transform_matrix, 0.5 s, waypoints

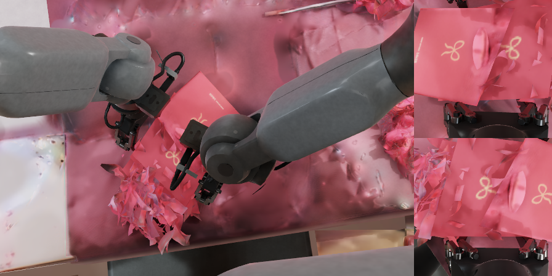R 301 -18 11, 5 9 -99, 84 -55 -1, 85. L 403 100 13, -9 -7 -99, -76 65 3, 84. Camera 116 16 1076, 24 -3 -97, -11 -99 0
right matrix: 0.545 0.837 0.049 0.301 0.832 -0.547 0.088 -0.018 0.101 -0.007 -0.995 0.011; gripper: 0.085
left matrix: -0.645 -0.759 -0.089 0.403 -0.756 0.651 -0.065 0.100 0.108 0.025 -0.994 0.013; gripper: 0.084

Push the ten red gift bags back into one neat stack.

right matrix: 0.516 0.856 0.026 0.291 0.855 -0.517 0.048 -0.012 0.055 -0.003 -0.999 0.016
left matrix: -0.675 -0.736 -0.060 0.394 -0.736 0.677 -0.021 0.113 0.056 0.030 -0.998 0.018; gripper: 0.085
